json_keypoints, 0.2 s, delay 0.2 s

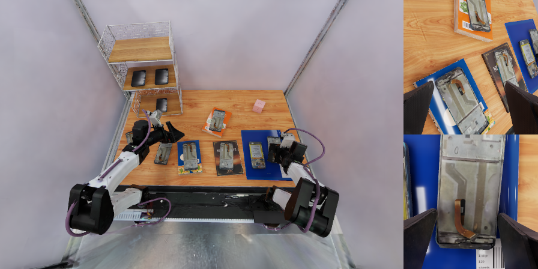R 249 -395 30, 71 -7 -70, -7 -100 3, 76. L 302 156 166, 68 -63 -38, -35 -73 59, 84. Camera -114 11 864, 51 2 -86, 2 -100 -1
{"right": {"points": [164.5, -386.5, 114.2, 252.6, -347.4, 28.1, 246.0, -443.0, 31.4]}, "left": {"points": [219.8, 230.8, 210.8, 283.9, 117.7, 196.2, 319.9, 193.8, 135.1]}}

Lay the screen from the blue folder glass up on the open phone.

{"right": {"points": [163.5, -386.4, 132.0, 250.6, -353.1, 46.3, 245.0, -434.4, 47.7]}, "left": {"points": [217.5, 232.1, 212.9, 270.0, 114.4, 190.8, 311.3, 189.7, 132.2]}}
